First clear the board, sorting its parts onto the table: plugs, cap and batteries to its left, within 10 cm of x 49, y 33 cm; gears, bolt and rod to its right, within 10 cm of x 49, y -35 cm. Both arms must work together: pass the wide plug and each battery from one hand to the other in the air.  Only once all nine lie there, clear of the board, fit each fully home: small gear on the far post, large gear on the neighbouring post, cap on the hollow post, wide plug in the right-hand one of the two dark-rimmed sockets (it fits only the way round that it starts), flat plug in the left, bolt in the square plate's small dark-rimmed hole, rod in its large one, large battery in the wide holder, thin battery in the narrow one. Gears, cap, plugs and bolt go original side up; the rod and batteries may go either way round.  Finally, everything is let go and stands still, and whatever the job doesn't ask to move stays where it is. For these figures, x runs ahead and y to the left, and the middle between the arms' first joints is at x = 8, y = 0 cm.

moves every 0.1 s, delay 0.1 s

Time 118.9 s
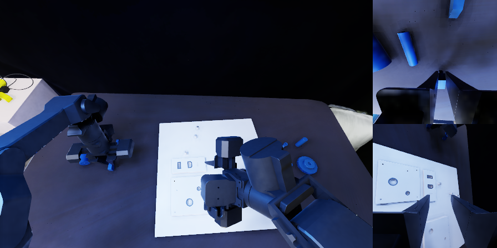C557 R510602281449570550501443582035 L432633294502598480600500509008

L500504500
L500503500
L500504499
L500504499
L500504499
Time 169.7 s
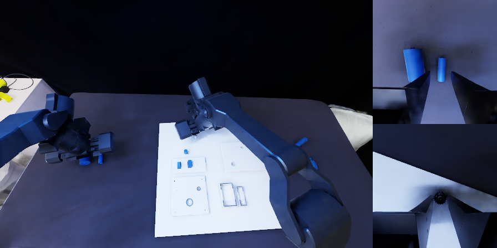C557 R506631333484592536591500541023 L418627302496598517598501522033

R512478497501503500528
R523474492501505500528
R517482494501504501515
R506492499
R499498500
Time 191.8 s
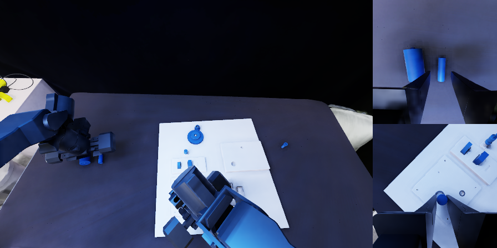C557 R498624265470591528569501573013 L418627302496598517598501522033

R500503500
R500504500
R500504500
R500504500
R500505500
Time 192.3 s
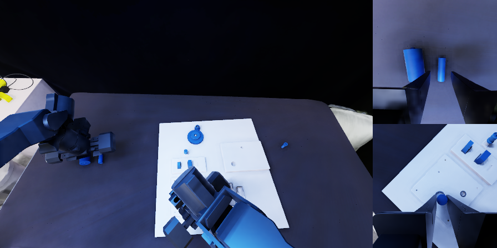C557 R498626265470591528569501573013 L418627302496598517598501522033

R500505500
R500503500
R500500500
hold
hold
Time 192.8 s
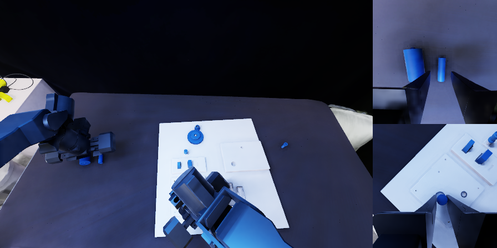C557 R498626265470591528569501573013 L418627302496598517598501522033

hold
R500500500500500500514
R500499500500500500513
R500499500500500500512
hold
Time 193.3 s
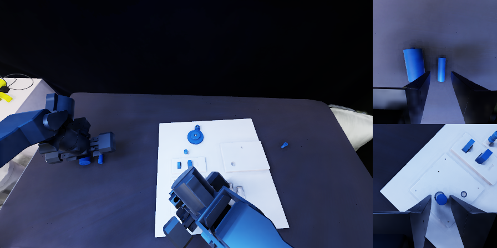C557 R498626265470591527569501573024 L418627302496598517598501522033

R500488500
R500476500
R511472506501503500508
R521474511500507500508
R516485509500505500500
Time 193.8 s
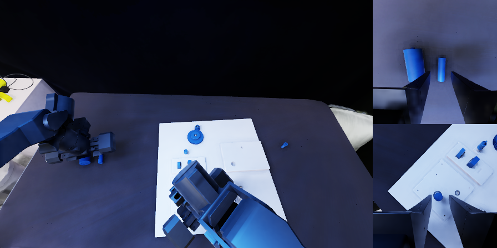C557 R502617268471591529572501569033 L418627302496598517598501522033

R505495502
hold
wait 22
R502500504500502500500
R509501515500506500500
R519502529500511500500
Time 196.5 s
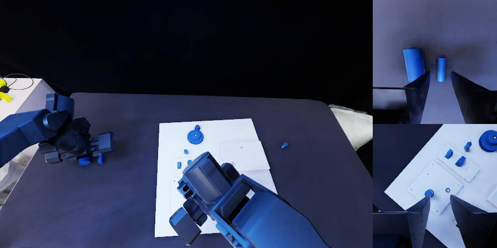C557 R505616270472591530575501567032 L418627302496598517598501522033

R531503542500516500500
R543504552500519500500
R555506557501522500500
R567509557501525500500
R577510553500526500500
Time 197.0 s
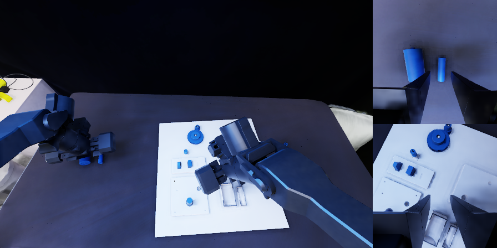C557 R528619295484591538593501537032 L418627302496598517598501522033

R585510547500526500500
R589511538500526500500
R586512528500524500500
R580511519500521500500
R568509512500518500500
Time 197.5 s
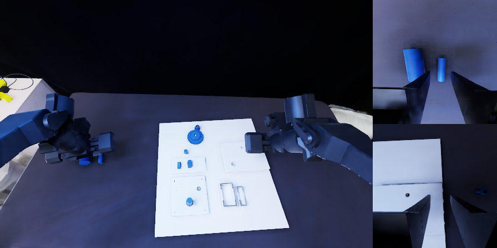C557 R571625312502591540600501495032 L418627302496598517598501522033

R553507506500513500500
R532504503500508500500
R512501502500503500500
R502500501
hold
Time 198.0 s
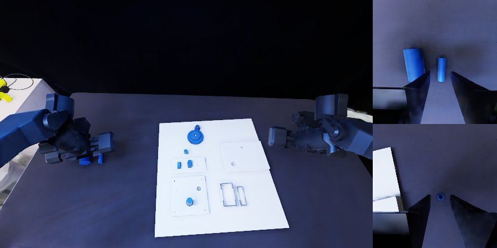C557 R585627314507592540598501482032 L418627302496598517598501522033

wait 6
R501502500
R504505501
R502509501
R501512501
R500509500
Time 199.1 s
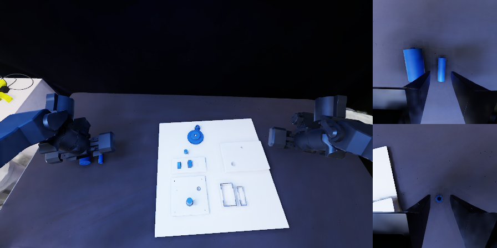C557 R587630314507592540598501481032 L418627302496598517598501522033

R500505500
R500502499500500500468
R500501500500500500468
R500501500500500500483
R500500500500500500491
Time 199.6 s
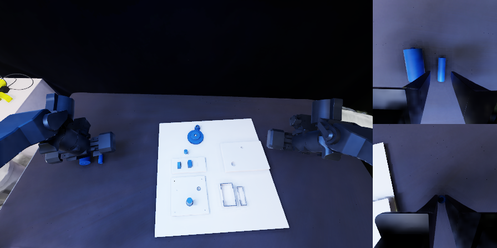C557 R586631314507591540598501482009 L418627302496598517598501522033

R500500500500500500491
R500500500500500500491
R500495500
R500490500
R483478492500495500491
R467467484501490500491
R474478488500492500491
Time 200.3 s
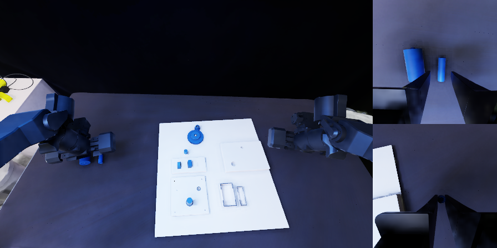C557 R580623311505591540599500488009 L418627302496598517598501522033

R491493495
hold
hold
hold
hold
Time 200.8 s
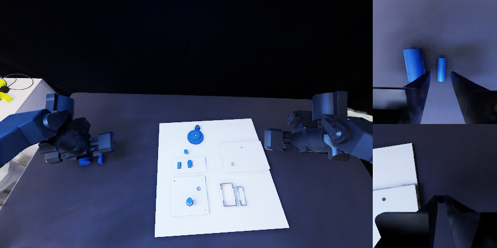C557 R578621310503592540600501491009 L418627302496598517598501522033

hold
R494501500500499500491
R478501498500494500491
R455502496500489500491
R436502491500483500491
R422504483500479500491
R415504474501477500491
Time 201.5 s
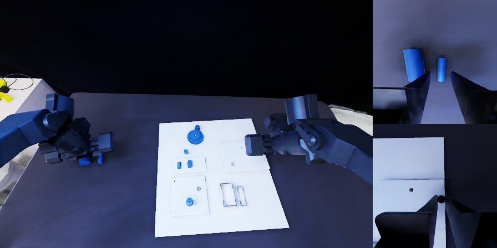C557 R554622306494592539599501513009 L418627302496598517598501522033

R413505464500476500491
R417505457500475500491
R426505452500476500491
R437505451500478500491
R450505454500481500491
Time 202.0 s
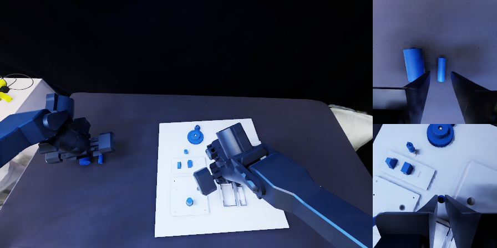C557 R515625285478592534585501552009 L418627302496598517598501522033

R465504464500486500491
R480502478500492500491
R493500492
R499499499
hold
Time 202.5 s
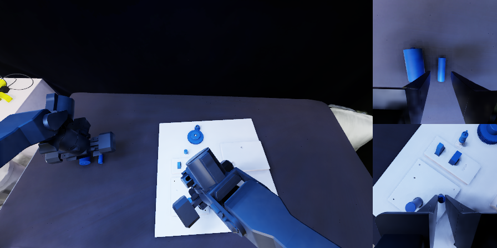C557 R505626275474592531577501563009 L418627302496598517598501522033

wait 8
R501501499
R501503499
R501504500
R500505500
R500504499
R501503500
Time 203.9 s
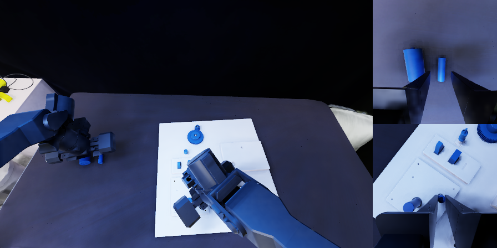C557 R506627275474592531578501563009 L418628302496598517598501522033

R500502500
R500503500
R500503500
R501504500
R501505500
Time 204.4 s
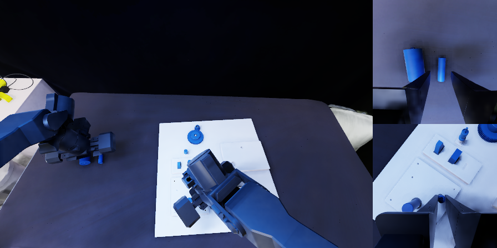C557 R505627275474591531578501563009 L418627302496598517598501522033

R500500500
hold
hold
hold
R500501500501500501491
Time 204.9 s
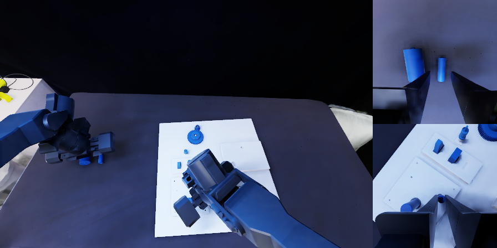C557 R506628275474592531578501563009 L418627302496598517598501522033

R500501499
R501503499
R500504500
R500505500
R501505500
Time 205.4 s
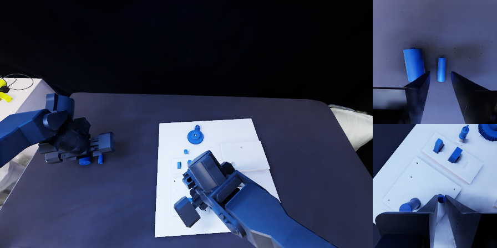C557 R506629275474591532578501563009 L418627302496598517598501522033

R500506499
R500505500
R501503500
R500500500
hold
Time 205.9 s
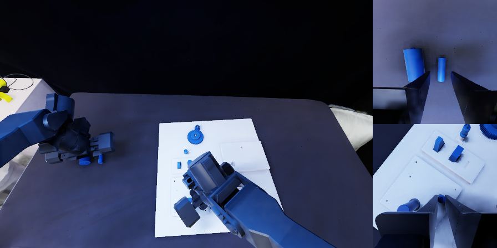C557 R506630275473591532578501563009 L418627302496598517598501522033

hold
hold
hold
R500500500500500500514
R501500500500500500513
R500499500500500500512
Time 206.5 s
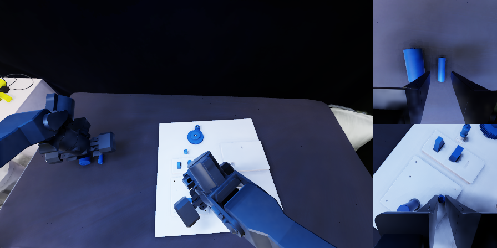C557 R506630275474591532578500563026 L418627302496598517598501522033

hold
R500492500
R500485500
R500473500500500500540
R500465500500500500540
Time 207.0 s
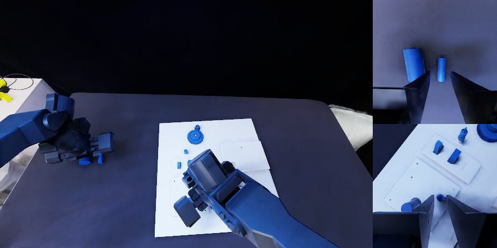C557 R506624275474591531578500563034 L418627302496598517598501522033

R500476500501500500540
R500492500501500500530
R501501499500500500516
R500500500
hold
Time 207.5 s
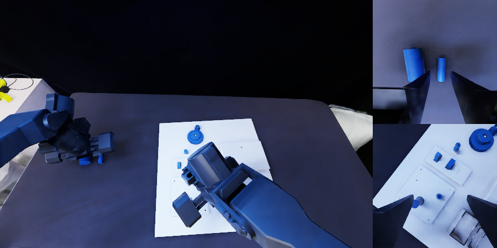C557 R506619275474591532578500563086 L418627302496598517598501522033

hold
hold
hold
R503499502
R512496508500504501500
R524491517501509501500
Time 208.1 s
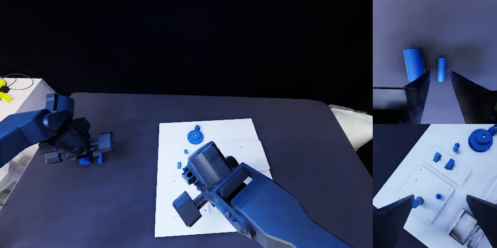C557 R507618277474591532579500562085 L418627302496598517598501522033

R536487523501513501500
R548483527502516501500
R559480528502519501500
R568478525502521501500
R575476521503523501500
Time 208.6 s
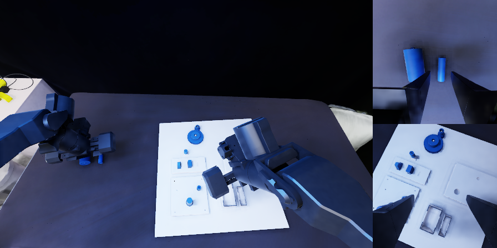C557 R533610289484590541593500536085 L418627302496598517598501522033

R579476514503524501500
R581475506503524501500
R580475498503524500500
R576476491504523500500
R570479485503522500500
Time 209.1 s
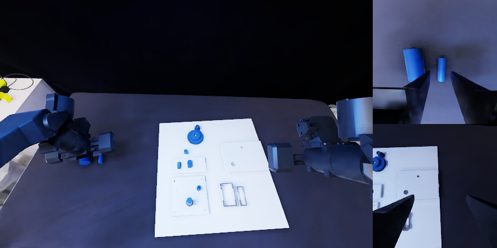C557 R572598291502587549600501495085 L418628302496598517598501522033

R562481480503520500500
R552483479502517499500
R541485481502514499500
R529489484501511500500
R517494490501506500500
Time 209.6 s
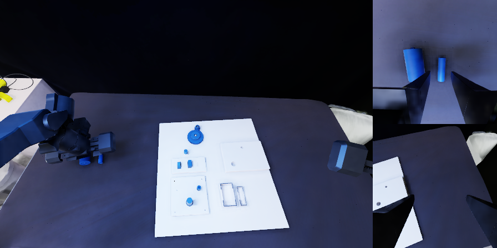C557 R597590281517585549594500467085 L418628302496598517598501522033

R506498496
R501500499
hold
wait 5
L501507500
L502512501
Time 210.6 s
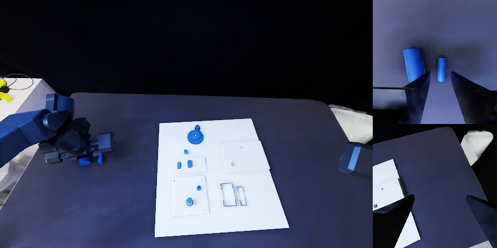C557 R599589280518585550594501465085 L418628302496598517598501522033

L504515501
L502509501
L501508500
L500509500
L500507499
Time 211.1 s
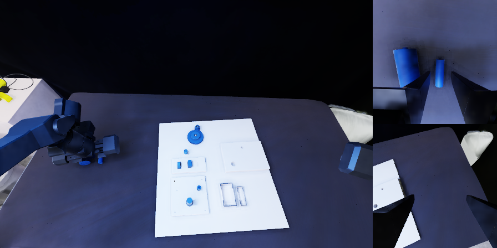C557 R599589280518585550594501465085 L419634303496598517598500522033

L500503500
L500501500501501500467
L500500500501501500467
L500500500500500500482
L500500500500500500489
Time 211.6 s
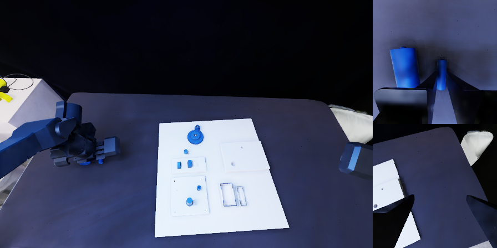C557 R599589280518585550594501465085 L419634303496598517598500522011

L501500500500500500489
L500501499500500500489
L500494500
L500490500
L513481497
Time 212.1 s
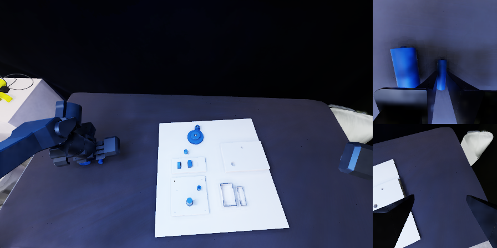C557 R599589280518585550594501465085 L419633303496598517598500521011

L526476492500501500490
L534472491
L532473490499501500490
L519483494
L506494498
